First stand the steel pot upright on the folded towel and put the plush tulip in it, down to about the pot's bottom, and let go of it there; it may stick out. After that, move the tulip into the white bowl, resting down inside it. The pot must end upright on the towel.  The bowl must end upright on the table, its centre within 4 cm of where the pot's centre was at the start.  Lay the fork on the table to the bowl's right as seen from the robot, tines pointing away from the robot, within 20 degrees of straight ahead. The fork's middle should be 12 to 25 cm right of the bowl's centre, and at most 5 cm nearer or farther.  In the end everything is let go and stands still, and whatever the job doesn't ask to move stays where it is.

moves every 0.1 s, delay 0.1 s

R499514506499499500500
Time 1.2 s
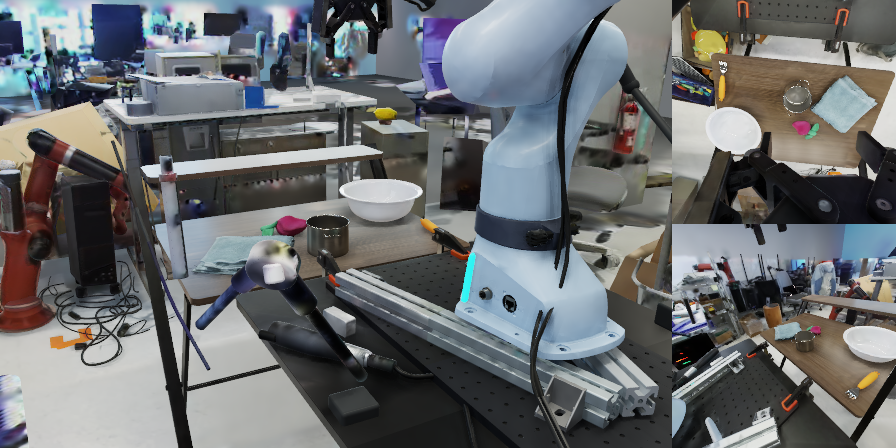C519 R507522531498599513415505447087e571436422

R499528511498497499500
R499527511
R499534515498496499488
R499537519499496499488
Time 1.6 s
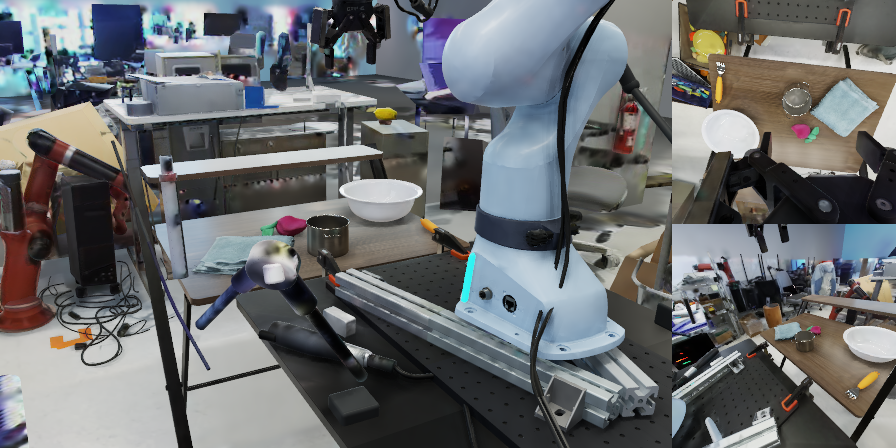C519 R507528532498599512416505446086e569435426

R499542521499495499490
R501534518499496499500
R502536519499495499493
R502537521499495499493
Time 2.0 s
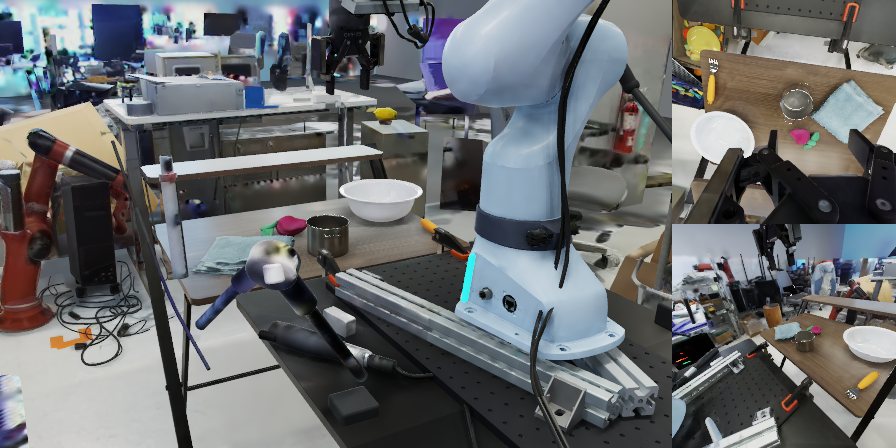C519 R506539536498600509418503443074e566433434

R502542523499494499494
R502534519499495499500
R502536520499495498493
R501537521499495498493
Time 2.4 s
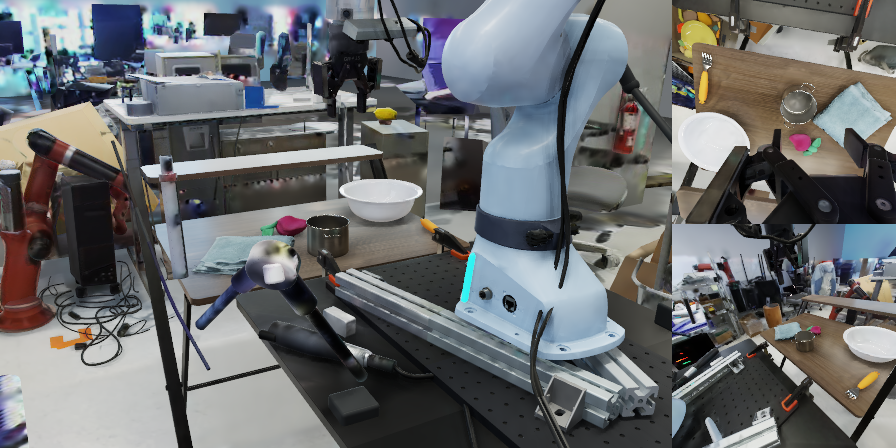C519 R505550540498600507420502440067e561433443

R500540524499494499495
R499532522499495499500
R499534524498495499493
R498536526498495499493
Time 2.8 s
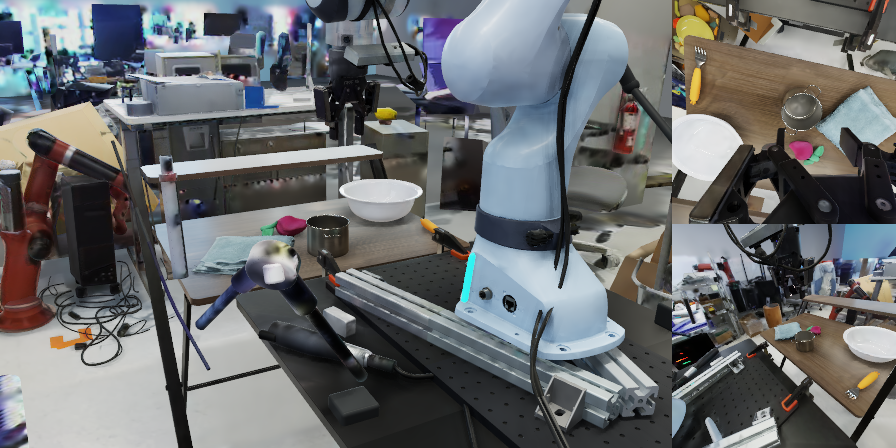C519 R505561543498600505422502437060e557433453

R498541528498494499493
R499533524499495499500
R499536524499495499493
R498538525499495499493
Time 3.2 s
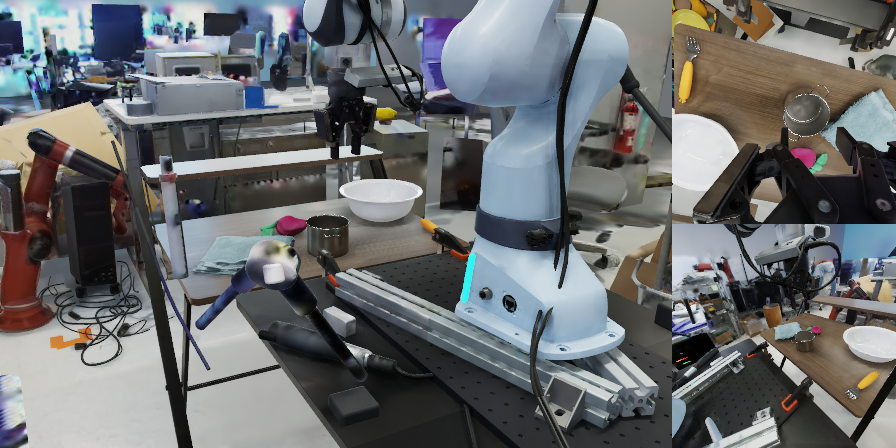C519 R505571548498600503424501434053e552436464

R498540526499495499493
R499534524499495499500
R499531523499495499493
R499527522499496499493
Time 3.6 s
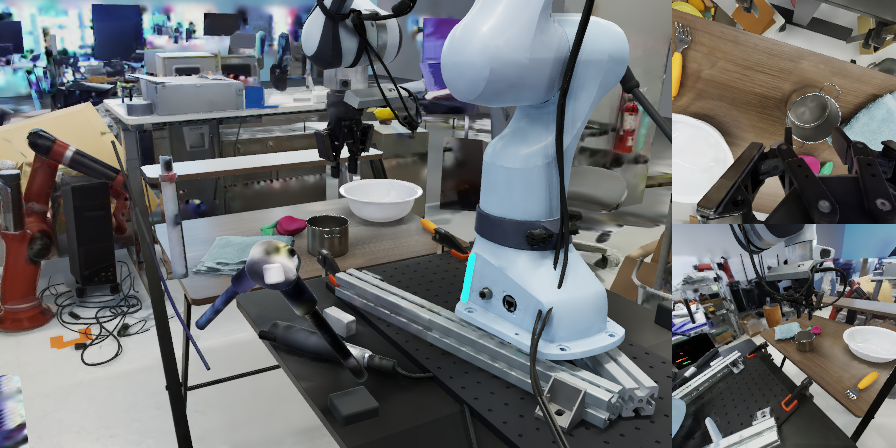C519 R504583552499600500427499432046e547440474

R499523520500496499492
R499520518500496499500
R500517516500497499500
R501514515500497500500
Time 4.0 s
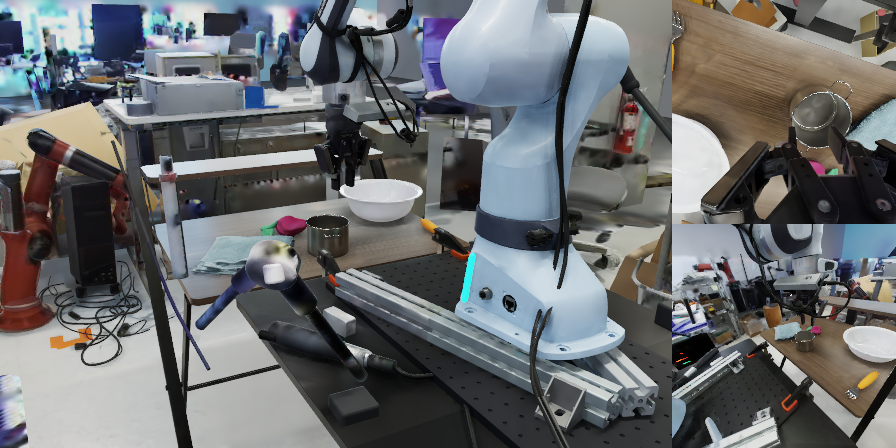C519 R504589555499600499428499430038e545444480

R501511514501497500500
R501510514501497500500
R501509512
R500509512
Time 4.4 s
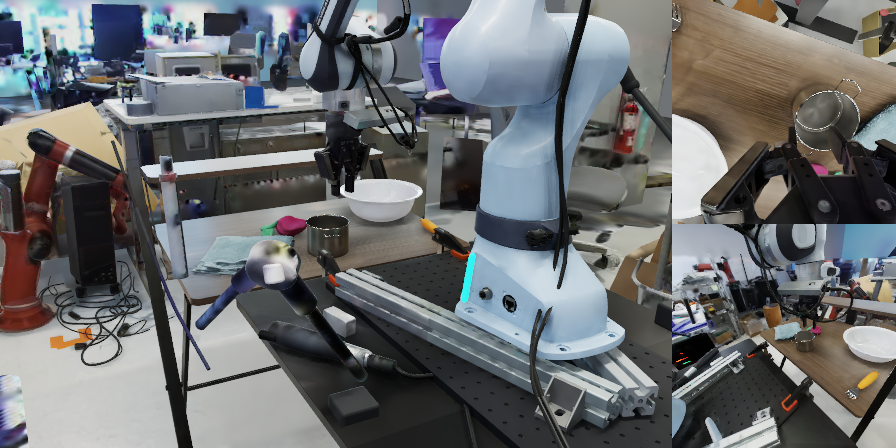C519 R504592557499600499429499430038e544446484

R501507511
R501505510
R501503509
R502501508
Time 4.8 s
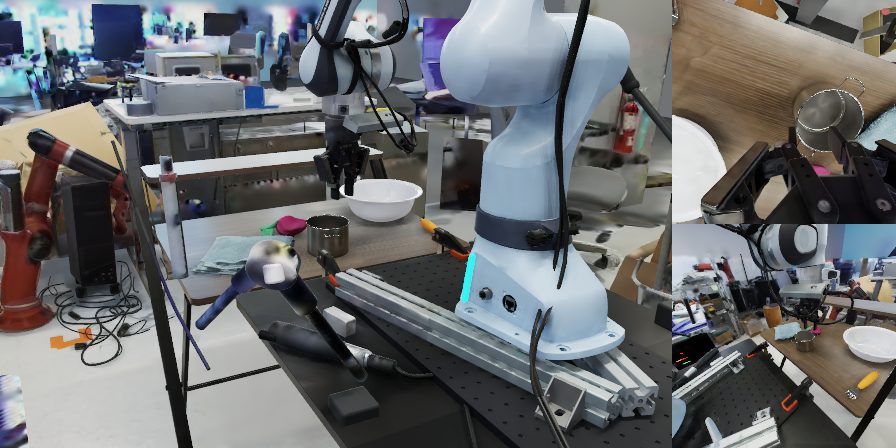C519 R503594558499600498429498429038e543447485

R502500508
R502500507
R501500505
R500501502
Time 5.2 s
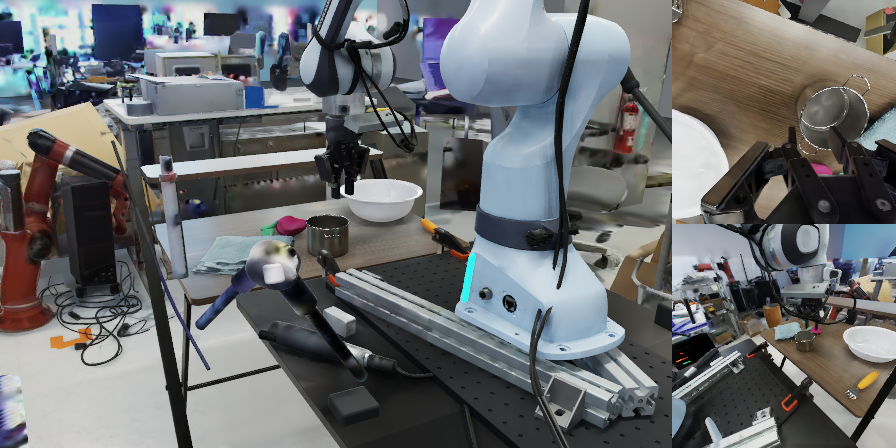C519 R504594559499600499430499429038e543447486

hold
hold
hold
hold
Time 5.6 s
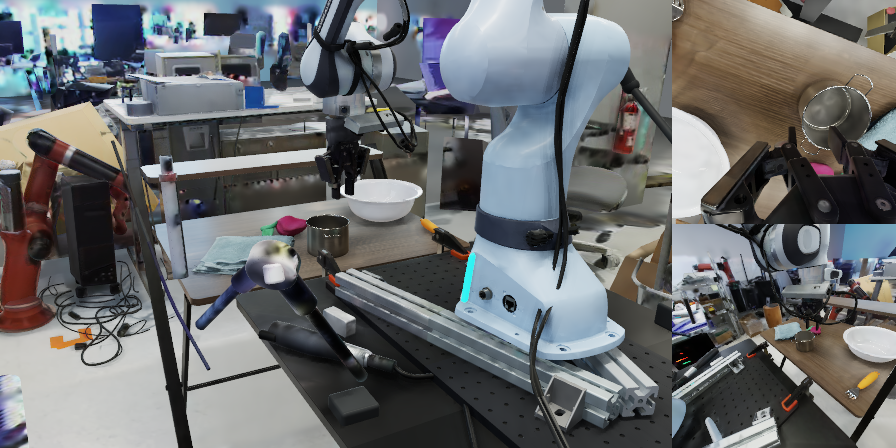C519 R504595560499600500430499428038e543448487

hold
R500510500
R499522502
R499535503
R500545504
R500543504
R500537504
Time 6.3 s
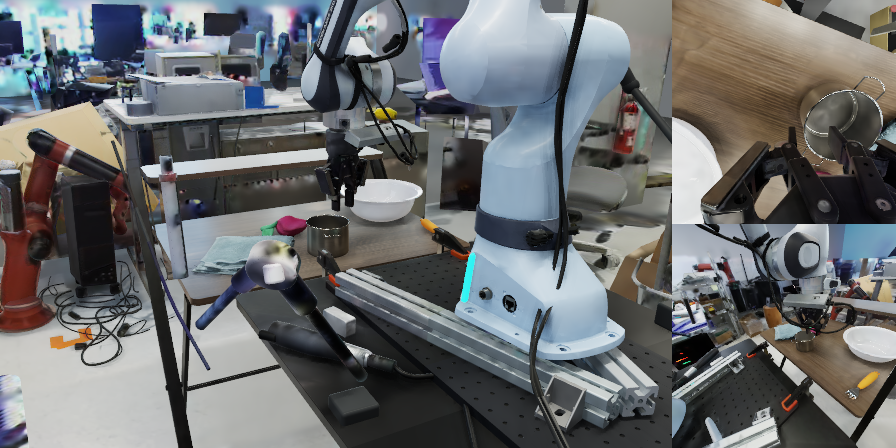C519 R504603560499600500431499428038e541452491

R499525504
R498515504
R498506504
R499501503
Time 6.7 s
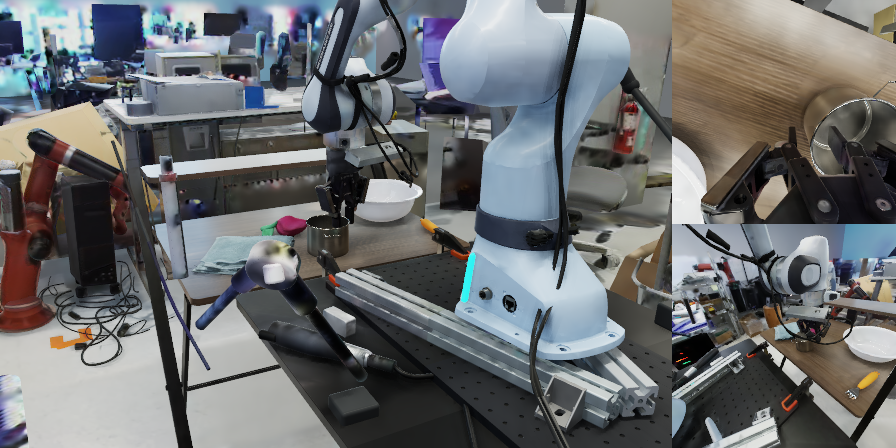C519 R504611560499600499431499428038e538457496

hold
hold
R501499500500500499462
R501499500500500499462
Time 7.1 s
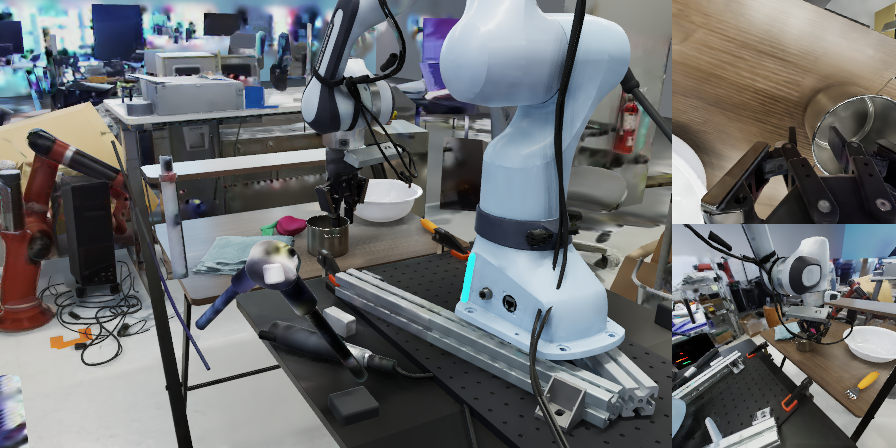C519 R504612561499600499431499428037e538457497

R500500499500500499465
R500500499499501499474
R500500499499501500484
R500500499499501500493
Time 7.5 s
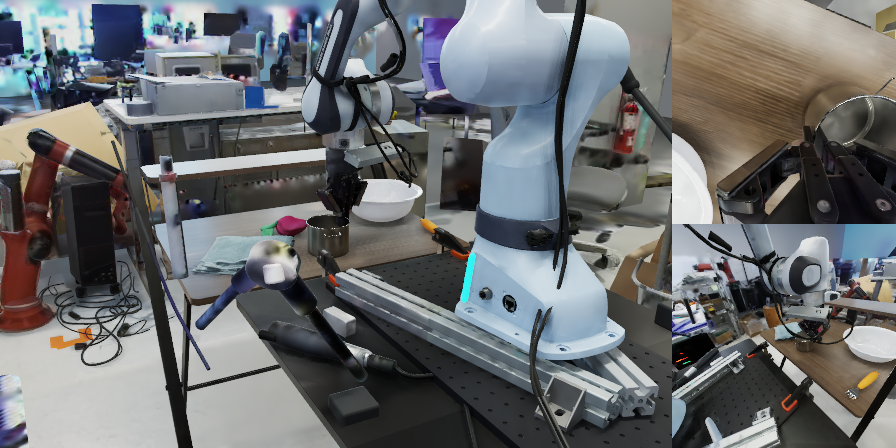C519 R504612561499600500431499427005e538457497

hold
hold
hold
hold
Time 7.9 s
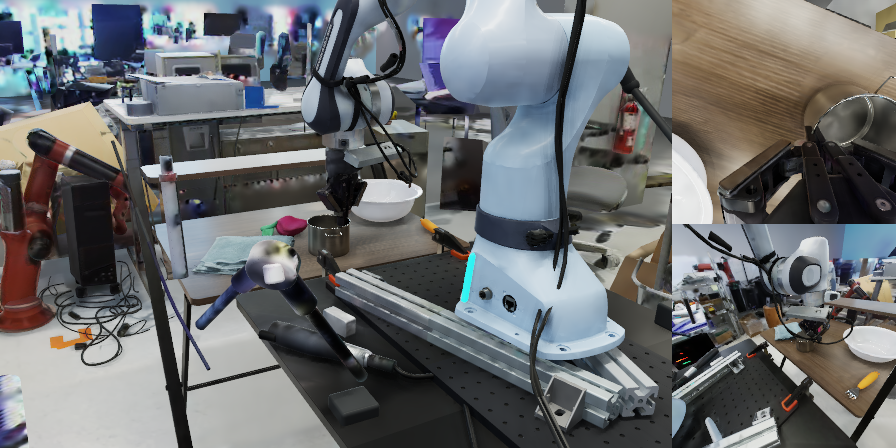C519 R504612561499600500431499428003e538457497

hold
hold
hold
R500485499
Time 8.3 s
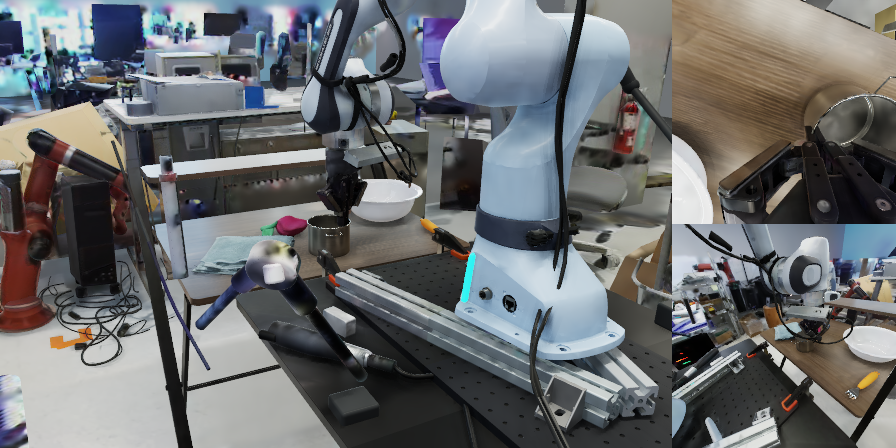C519 R504612561500600499431499428003e538457497

R500470499
R496447498
R491428496
R492438494
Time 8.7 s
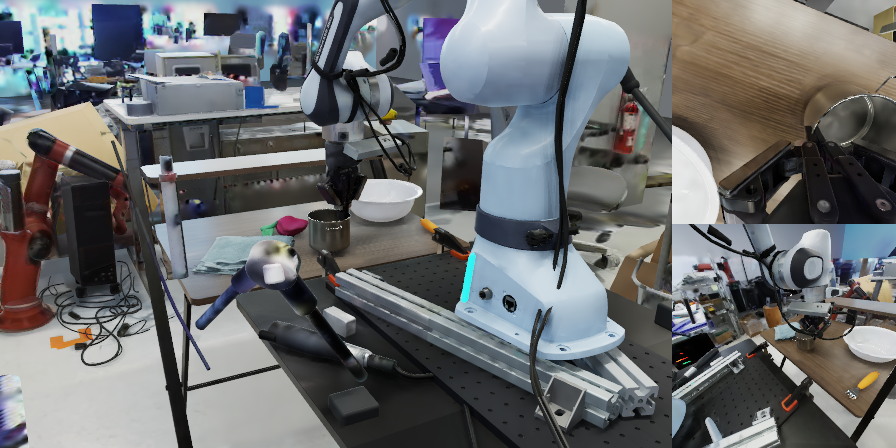C519 R504606562501600499431499428003e539455494

R494456492
R499477490
R501493489
R501499489
